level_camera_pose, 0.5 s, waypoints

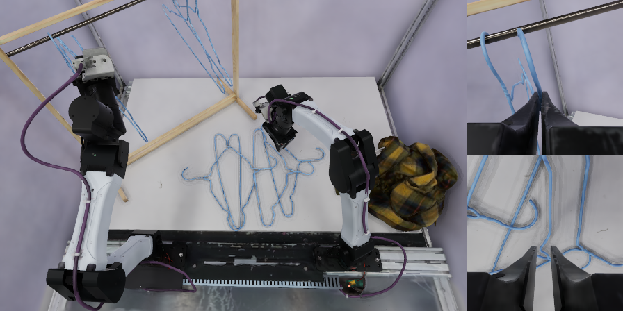R 138 877 529, -14 98 16, 81 2 59, 17. L -349 458 508, -35 -32 88, 88 22 43, 3. Camera 962, -3 87 49, 100 3 0
R534719382486598516581502559017 L413615377465468588588522543003

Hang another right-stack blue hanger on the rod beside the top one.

R536721382488598515580501560017 L412610377468465588590519540000
